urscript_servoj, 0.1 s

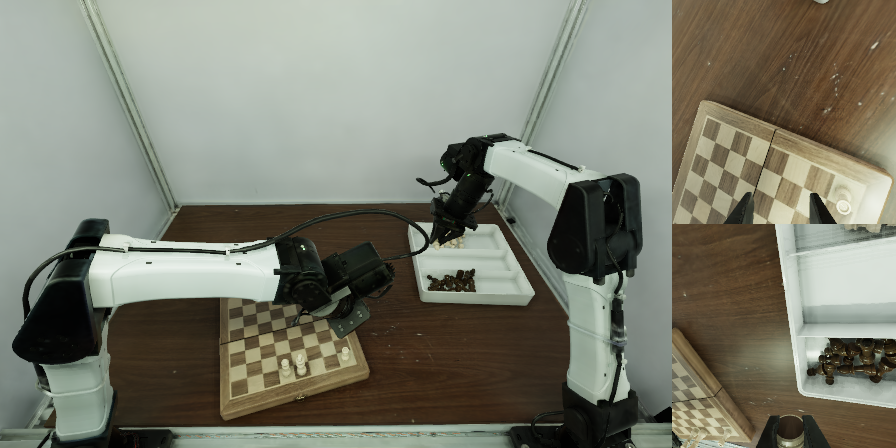R joints 16 121 114 -79 -19 26, 392 -234 142, -3 32 -95, -19 -93 -31, 16. L joints -73 110 92 -47 -25 -7, 201 -18 145, 51 -24 -82, -78 -54 -33, 33. Camera -177 6 656, 78 0 -63, -1 -100 -1
servoj([0.2714, 2.1111, 1.9884, -1.3834, -0.3288, 0.4609]) # right
rq_move(213) # right
servoj([-1.2795, 1.9244, 1.6089, -0.8247, -0.4424, -0.1254]) # left
rq_move(165) # left

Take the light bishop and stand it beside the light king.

servoj([0.3533, 2.0597, 1.8799, -1.3137, -0.4406, 0.7294]) # right
rq_move(255) # right
servoj([-1.2978, 1.9482, 1.5952, -0.6120, -0.5745, -0.1307]) # left
rq_move(163) # left
